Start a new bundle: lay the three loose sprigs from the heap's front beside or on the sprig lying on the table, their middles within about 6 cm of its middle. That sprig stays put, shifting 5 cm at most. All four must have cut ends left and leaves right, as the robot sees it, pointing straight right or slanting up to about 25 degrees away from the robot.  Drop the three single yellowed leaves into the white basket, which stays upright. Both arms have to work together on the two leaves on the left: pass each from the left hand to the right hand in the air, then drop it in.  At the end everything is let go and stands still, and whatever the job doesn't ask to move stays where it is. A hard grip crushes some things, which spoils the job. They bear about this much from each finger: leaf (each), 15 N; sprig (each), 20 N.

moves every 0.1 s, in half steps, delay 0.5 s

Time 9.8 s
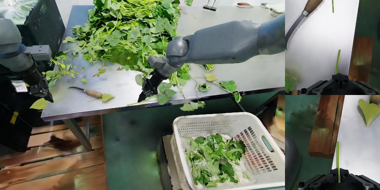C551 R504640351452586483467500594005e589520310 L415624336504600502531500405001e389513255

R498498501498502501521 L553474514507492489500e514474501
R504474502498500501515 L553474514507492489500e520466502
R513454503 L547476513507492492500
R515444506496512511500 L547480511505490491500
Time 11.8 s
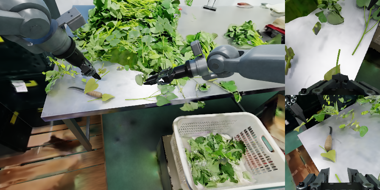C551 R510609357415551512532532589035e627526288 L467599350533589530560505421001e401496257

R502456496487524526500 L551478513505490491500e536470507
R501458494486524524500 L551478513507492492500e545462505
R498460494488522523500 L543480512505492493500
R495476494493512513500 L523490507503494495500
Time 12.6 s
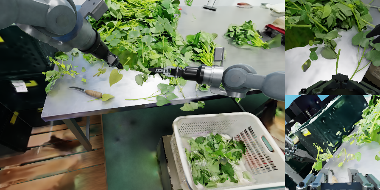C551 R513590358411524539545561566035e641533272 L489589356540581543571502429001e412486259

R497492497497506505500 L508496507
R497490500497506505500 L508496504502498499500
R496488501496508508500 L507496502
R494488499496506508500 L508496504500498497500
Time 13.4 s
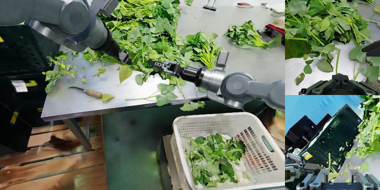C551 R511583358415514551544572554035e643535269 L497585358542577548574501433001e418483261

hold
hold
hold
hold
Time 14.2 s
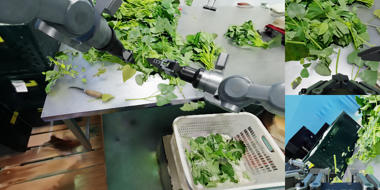C551 R509580358417511555543576548035e643536270 L500584358542576549575501434001e420481261

R481500508502500499500
R461502519505500496500
R451504522506498495500
R453506525505498496500
R463506525
R471508521
R484508513500502500470
R494504505500502500470
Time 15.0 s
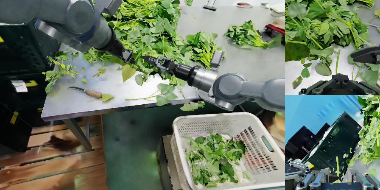C551 R504579360418511556544575550035e640535274 L499584359542576549575501434001e420481261

R500504500500500500480
hold
hold
R499504498500500500505
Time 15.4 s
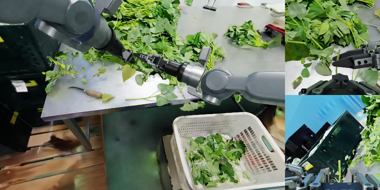C551 R497580364417511555544573552030e634534282 L499584359542576549575501434001e420481261

R500502500500500500505
R500502500500500500505
R500502500500500500505 L500500500502500499524
R500502500500500500505 L500500500502500499524
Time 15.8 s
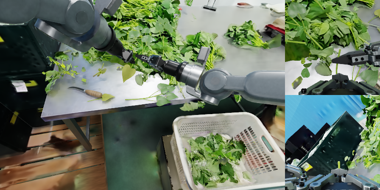C551 R497580365418511556544573552000e634534283 L499584359542576549575501434001e420481261

R500500500500500500505 L499502496499500498517
R500500500500500500505 L500500497499500498505
R500500500500500500505
R500500500500500500505
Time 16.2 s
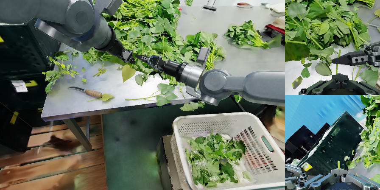C551 R497580365418510556544573552000e634534283 L499584359542576549575501434001e420481261

R500500500500500500505
L486486486
L471472474
R521498488 L453488477498506507500
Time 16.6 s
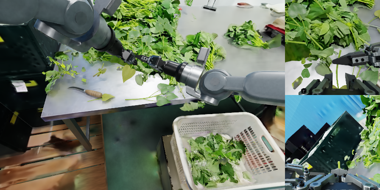C551 R497581365418511556544573552001e634534283 L499584359542576550576501434025e419481260

R541498474 L443516477493512513500e497492477
R556504468499500496500 L439534488490512516500e510490497
R558508466499498493500 L441540497491514518500
R563514472500498490500 L446548500488514517500
R561520474501498489500 L449552500488514517500e532494530
R559524478501498489500 L451550503491514518500e540492534
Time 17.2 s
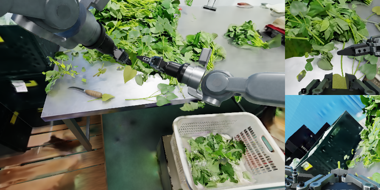C551 R500581363418511556544573552001e636534280 L492582354542578547573501432025e416481255

R558528479500498487500 L448552503489514519500
R559530483500498487500 L448552503489516519500
R559532483500498490500 L450550505489516519500
R560534485500498490500 L451550503490514516500e537506542
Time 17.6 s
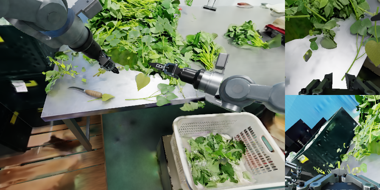C551 R512584357418516554548570552001e644536267 L481591352537586535564504424025e418481257

R561534487501498489500 L451550503490514516500e537508542
R561532487501500489500 L448552503489516519500
R561534487500500487500 L453552505489516519500
R558532486500498487500 L454552504491516518500
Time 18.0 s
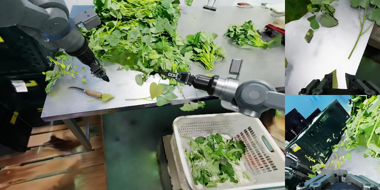C551 R524591352418524552553565554001e649538255 L471602351529593524554505416025e424481264

R561532489501498489500 L453552502491516518500
R562534488501500489500 L456554500489516519500e504536540
R561534487500500487500 L459554500489516519500e501540540
R560532485501498489500 L470544501493510511500
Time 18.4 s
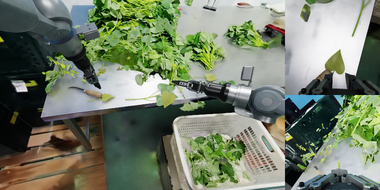C551 R536599349420531551558560555001e651542244 L461613351519597513543504410025e430483273

R561530489501500489500 L474536503497506505500
R562534488500500487500 L485520504
R560534485501498489500 L494506502
R561534487500500490500 L500498503e486506499
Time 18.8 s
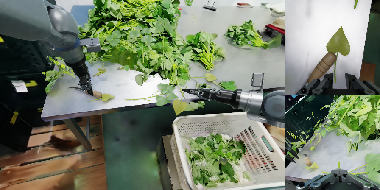C551 R549607345422538549562555556001e653546235 L452624350507600504531502405025e433489281

R561536487498500488500 Le485506497
R561534487500498487500
R563534485501500489500
R563536485501500489500
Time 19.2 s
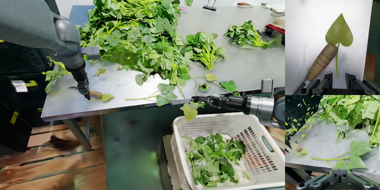C551 R561614342425545548566548558001e653550227 L448631350503600501528500404025e433494285

R561536487500498487500
R562534488500500487500
R563534485500500487500
R561536484501498489500
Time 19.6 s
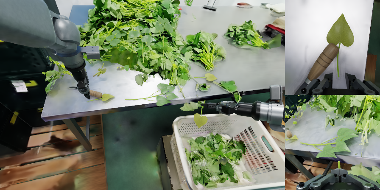C551 R573622338428551547568542559001e652552221 L448630350503600501527500404025e432494285

R561534487501498489500
R563536485500500487500
R563536485500500487500
R561536484500500487500
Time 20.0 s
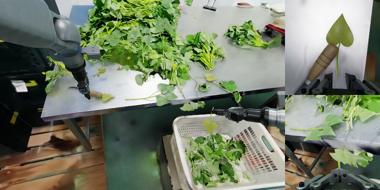C551 R585629335432558545571536561001e652553217 L448630350503600501527500404025e432494285

R563536485501500489500
R561534484501498489500
R563538482500498487500
R563538482500500487500
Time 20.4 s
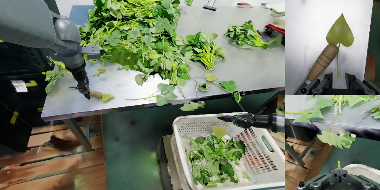C551 R597637331437564544573529562001e651553215 L448630350503600501527500404025e432494285

R562538481498500488500
R562538481498500488500
R559536483500498487500
R537522488499498493500
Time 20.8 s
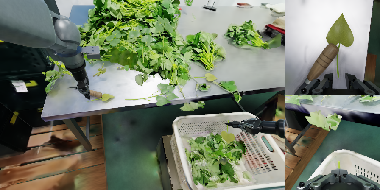C551 R608643328441568544574523564001e651552214 L448630350503600501527500404025e431494285

R528518490
R529520492500500497500
R532522489
R525516493499500496500
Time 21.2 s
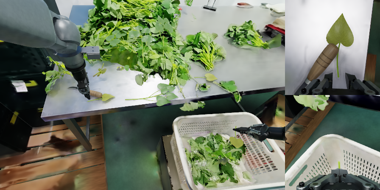C551 R622652324448574543575515565001e651552214 L448630350503600501527500404025e431494285

R516510495
R512506496
R512508496
R513508497
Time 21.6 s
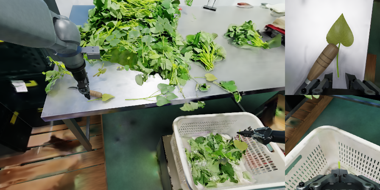C551 R628656322449575543574513566001e651551215 L448630350503600501527500404025e431494285

R510508497
R510508497
R510506497
R510504497
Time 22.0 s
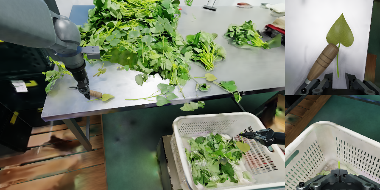C551 R631658322451576543575512566001e651551215 L448630350503600501527500404025e431494285

R506504498
hold
hold
hold
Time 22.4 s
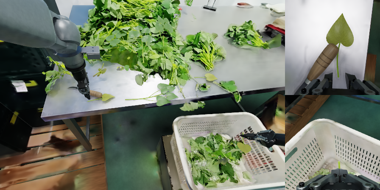C551 R634659321451576542575512566001e652550216 L448630350503600501527500404025e431494285

hold
R500500500500500500534 L501504502
R500500500500500500534 L501510502
R500500500500500500524 L501512502
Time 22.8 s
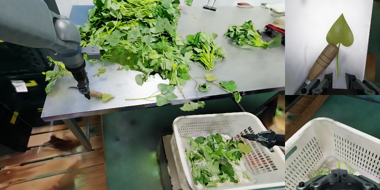C551 R635660321451576542575512566001e652550217 L448630350503600501527500404025e431494285

R500500500500500500507 L503510503501500502500
L503510503
L504510502
L503512500500502503500
L504512502
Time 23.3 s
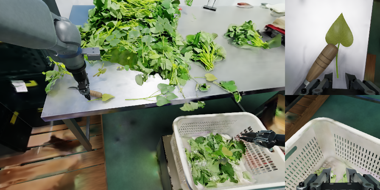C551 R635660320451576542575512566031e652550217 L448632350503600501527500404025e431495285

L503510503e494512505
L501510504e490512503
L501510504
L500510503
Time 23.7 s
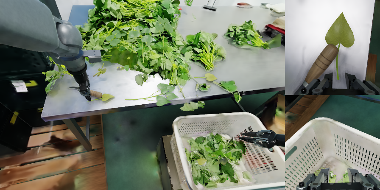C551 R635660320451576542575512566035e652550217 L448634350502600501527500404025e431496286

L498510504
L498510504
L500500500
L500500500
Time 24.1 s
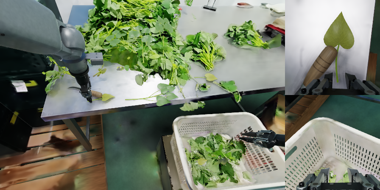C551 R635660320451576542575512566035e652550217 L449636349502600501527500404025e431498288

hold
hold
L500502500500500500480
L500504500500500500480
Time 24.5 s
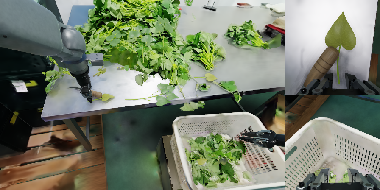C551 R635660320451576542575512566035e652550217 L449637350502600501527501404025e431499288

L500504500500500500488
hold
hold
hold
L505496496
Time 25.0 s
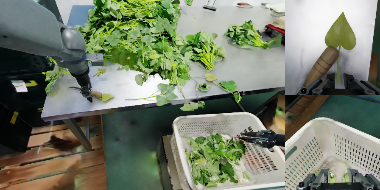C551 R635660320451576542575512566035e652550217 L449638350502600501527501404011e431499288

L510492490
L516484485
L517480483
L512468490
L506462495
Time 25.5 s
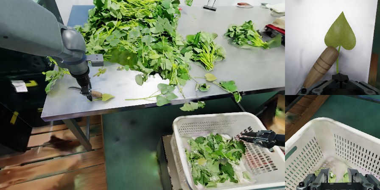C551 R635660320451576542575512566035e652550217 L449638350502600501527501404001e431499288

L503466497
L502474496
L502478496
L500480497
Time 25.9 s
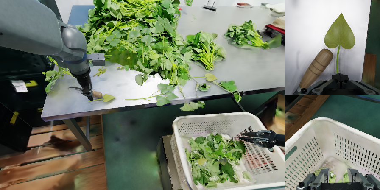C551 R635660320451576542575512566035e652550217 L451635348502600501527501404001e431496286

L500484497
L500486497
L500488497
L500488497
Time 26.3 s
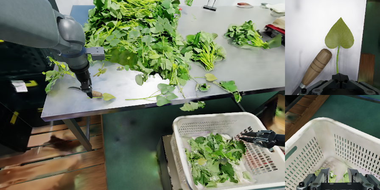C551 R635660320451576542575512566035e652550217 L451628348502600501527501404001e431493283

L500488497
L500490497
L499496498
L499498498
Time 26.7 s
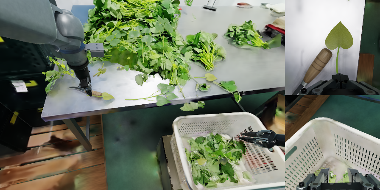C551 R635660320451576542575512566035e652550217 L451625348502600501527501404001e432491282

L500498497
hold
hold
hold
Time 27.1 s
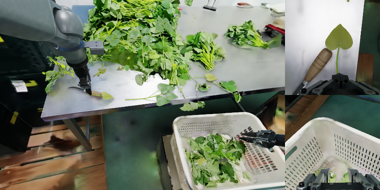C551 R635660320451576542575512566035e652550217 L451623348502600501527501404001e432490281

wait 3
R479486506499502506500 L508494501502498496500
R459474513499502508500 L518486503503494495500
R441464517500502513500 L523482507507492492500
R438460519500502513500 L523480507505492491500
R438460519500502513500 L522482505505492491500
R437458520501502514500 L523482507505492491500e506486488
R438460519500502513500 L525482505505492491500e510484487
R441460519500502513500 L521482506505492493500
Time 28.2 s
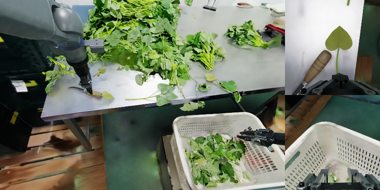C551 R630657322448574542575516564035e652551216 L454621348504600503529502404001e431489280

R438458519502502512500 L522482505505492493500
R440460518502502512500 L523480507507492492500
R437458518500502513500 L523480507505494491500
R438460519500502513500 L524482504505494491500e506486488
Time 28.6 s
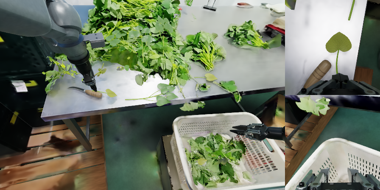C551 R617649325442569543574523563035e651551215 L459617349511599507535503406001e430487277

R437458520500502513500 L523482507505492491500e510484487
R438460519500502513500 L521482504505492493500
R437460518500500513500 L521482506507492492500
R439462516500500513500 L525480505505492491500
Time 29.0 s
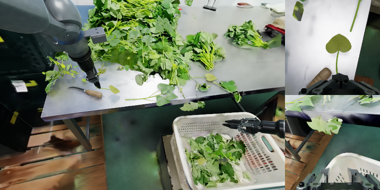C551 R605642329437564544573530561035e651552215 L463613350515598511540504409001e430485274

R439462516500502513500e500506510 L522482505505492491500e506488488
R437464515499502511500 L522480505507492492500e508486488
R437462515500502513500 L519482505505492493500
R437460515500502513500 L524482504504494492500
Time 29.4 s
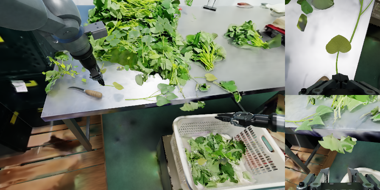C551 R594634333433559546572537559035e652552216 L467610351519597515545505411001e430483272

R437462515500502513500 L523482507505492491500
R437462515500500513500 L523480507505492491500
R439464513499500511500 L524480504505492491500e506490488
R439462516499502511500 L523480507507492492500e508488488
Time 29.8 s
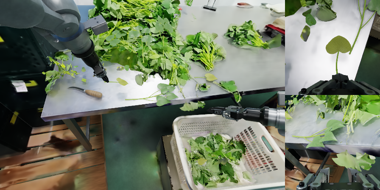C551 R580626337428552547569544557035e652552219 L473606352525595521551506414001e430481269

R437460515500502513500 L522484505505492493500
R438462512500500513500 L524482504504494492500
R439464513500500513500 L523480507507494492500
R437464515499502511500 L522480508507492492500
